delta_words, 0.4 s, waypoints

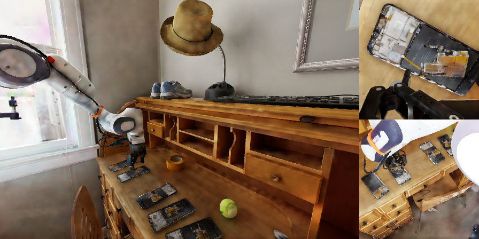R -240 427 775, 0 100 0, 34 0 94, 84. Camera 638, 0 19 98, 100 0 0

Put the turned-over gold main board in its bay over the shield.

R right 5 down 27 away 5 cw 4
